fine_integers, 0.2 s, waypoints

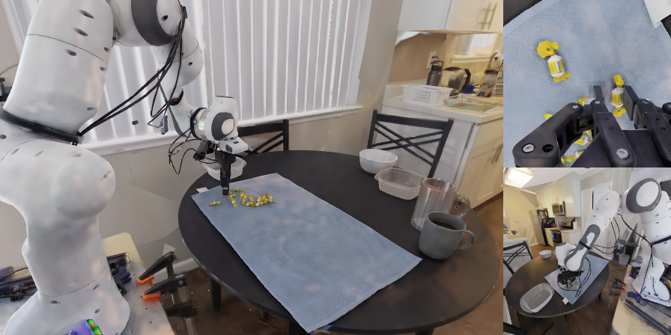R 484 315 31, -3 -1 -100, 56 83 -3, 26. Camera 58 -499 528, 51 76 -40, 83 -55 0
48442,31478,3126,-9066,-29801,306,2597

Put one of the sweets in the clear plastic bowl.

49036,32010,1732,-9813,-29787,70,2640
